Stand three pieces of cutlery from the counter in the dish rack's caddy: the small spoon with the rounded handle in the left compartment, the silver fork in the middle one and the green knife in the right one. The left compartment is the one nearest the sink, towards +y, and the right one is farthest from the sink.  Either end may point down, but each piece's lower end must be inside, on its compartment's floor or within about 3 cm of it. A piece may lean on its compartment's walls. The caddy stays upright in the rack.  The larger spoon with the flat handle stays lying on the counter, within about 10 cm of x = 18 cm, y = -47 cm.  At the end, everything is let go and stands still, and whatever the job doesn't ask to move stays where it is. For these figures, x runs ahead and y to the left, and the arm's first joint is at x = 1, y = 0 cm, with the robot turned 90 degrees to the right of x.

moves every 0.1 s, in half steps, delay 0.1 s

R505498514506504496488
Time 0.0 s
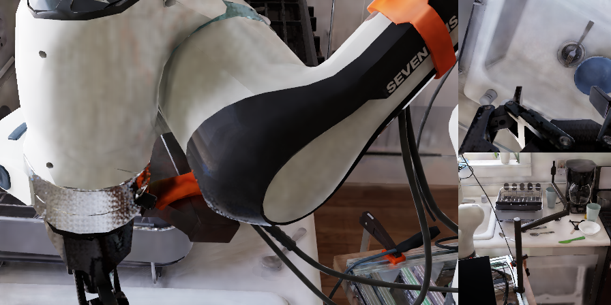C534 R467615349485597518540523411087e583511375

R512494527511508491488
R522486550521516482478
R524474568528522478488
R523460580532524475477
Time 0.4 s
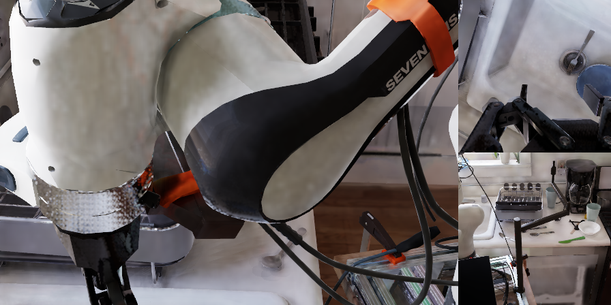C534 R471615354493597525537526411064e583511375

R521454585532524473487
R516458573526520478489
R519444581526518476500
R526430592528520474500
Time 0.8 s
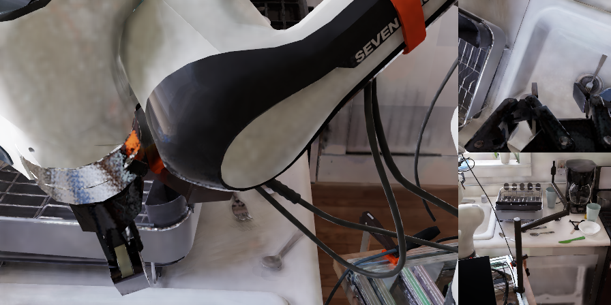C534 R476609366509592537532533411051e581511375

R528422592524518476500
R523420586520514478500
R513442559513508485500
R503462536507502491500
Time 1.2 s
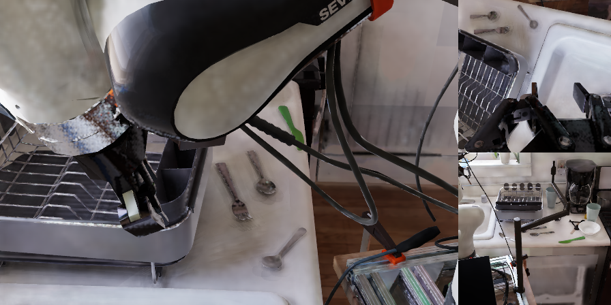C534 R481600377522587545528539412051e579511374

R498480518503500494500
R497486512
R495488512
R495488512
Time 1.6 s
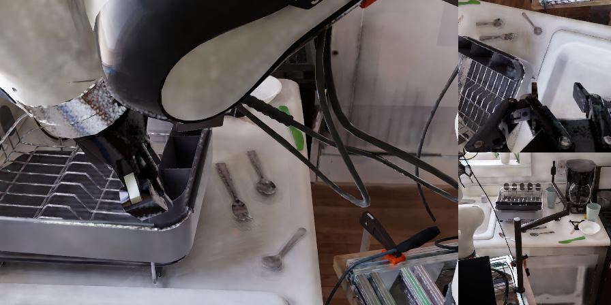C534 R482598379523586546528539412051e579511374

R493490511
R495494506
R496496504
hold
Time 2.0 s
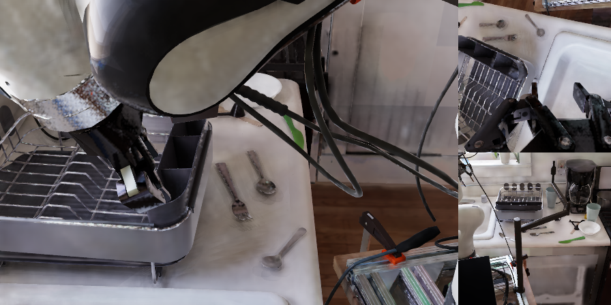C534 R481597380524585546529539413051e578511374

hold
hold
hold
R513518513500492496500
R524536526497486490500
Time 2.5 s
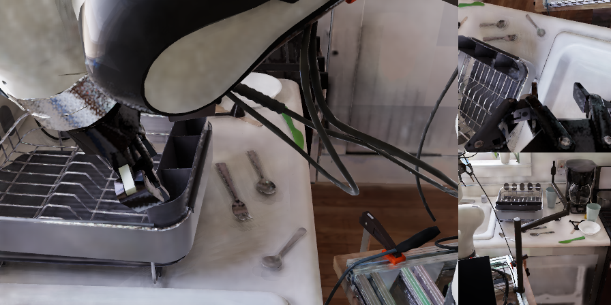C534 R481597380524585547530539413051e578511374

R538556541497480486500
R546570550495478486500
R549576552493476489500
R553576552493474491500
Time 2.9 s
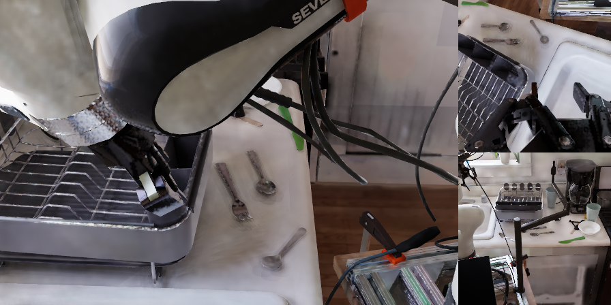C534 R485605387529583548542534416051e578511375

R557574551493474493500
R559574551493474493500
R545556536494480497500
R545556534494480499500
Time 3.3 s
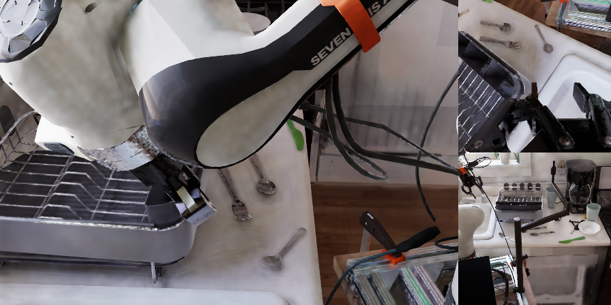C534 R492615395530581550554529421051e581511376

R545560536496480498500
R552570542496478496500
R543558533496482498500
R543562533494482499500
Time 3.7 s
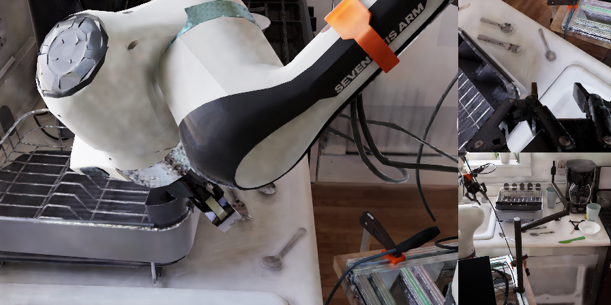C534 R498623400530580552562525426051e583511377

R543564534494482501500
R550572540496480498500
R543558531496484500500
R543562529496484500500
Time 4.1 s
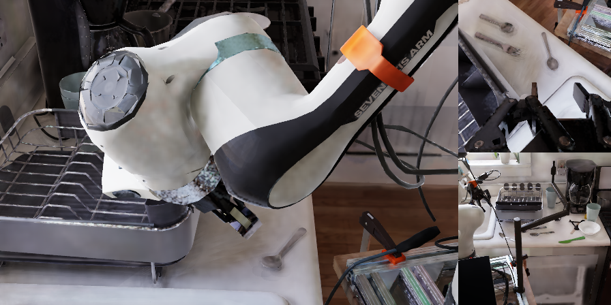C534 R504632407529579554569522431051e583511378

R543566531494482501500
R547574536494480501500
R540562527494486501500
R538566525494486501500
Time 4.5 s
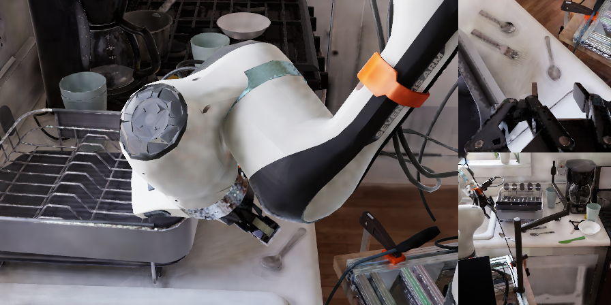C534 R509640412527578557575520437051e583511378

R534570525496486500500
R535576529496486498500
R534572523496490498500
R530566518494494501500
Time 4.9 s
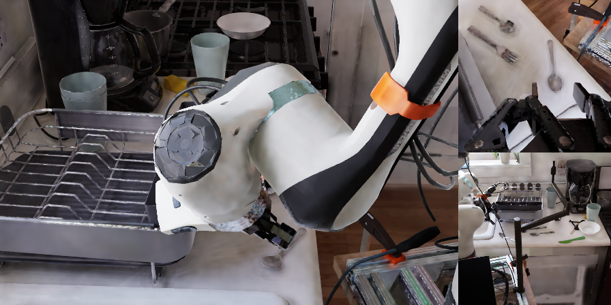C534 R513648418525577559580518443051e580511379

R521558512494496502500
R517552509496498504500
R514546505497500506500
R514540501497500506500
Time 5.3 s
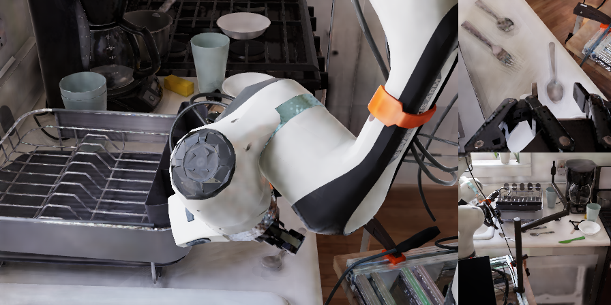C534 R515653422524576560583516446051e575511380

R514536499497502506500
R514534497495502506500
R514534497495502506500
R514534497495502506500
